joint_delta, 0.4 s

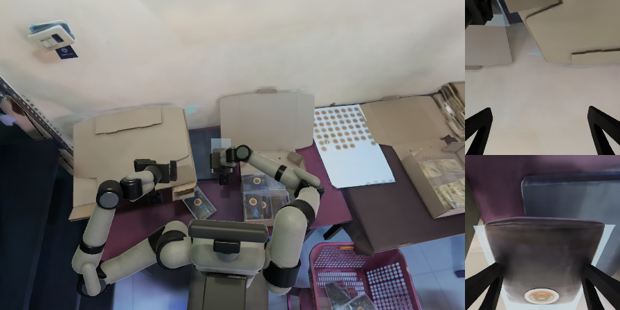R joints -45 21 -61 -96 -70 -32 -65, 462 67 117, 35 14 -93, -14 99 9, 70. L joints 52 72 127 -141 6 -66 -67, 281 252 415, 79 -3 -61, 0 100 -4, 89. Camera -181 -17 1263, 51 3 -86, 7 -100 1

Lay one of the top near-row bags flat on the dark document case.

R517448511557443489533497 L500500500500500500500501
